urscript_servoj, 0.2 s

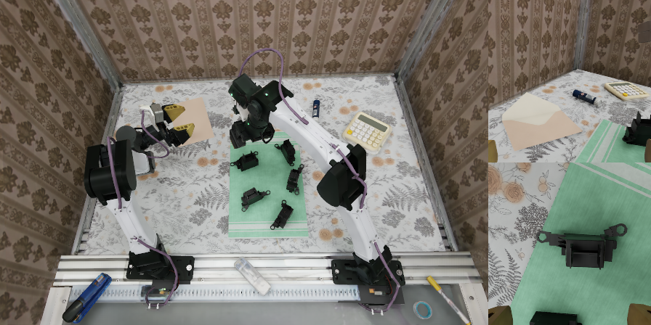R joints 43 128 135 -81 -5 18, 347 41 175, 14 25 -96, 45 -88 -16, 60. L joints 13 114 46 89 72 -27, 419 239 190, 49 -87 11, -87 -48 11, 77. Camera -146 -2 943, 47 6 -88, 3 -100 -5
servoj([0.7529, 2.2414, 2.3581, -1.4069, -0.0797, 0.3084]) # right
rq_move(95) # right
servoj([0.2351, 1.9952, 0.8086, 1.5545, 1.2644, -0.4681]) # left
rq_move(48) # left

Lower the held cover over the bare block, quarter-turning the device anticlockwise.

servoj([0.7534, 2.2237, 2.3728, -1.4097, -0.0765, 0.3079]) # right
rq_move(93) # right
rq_move(47) # left
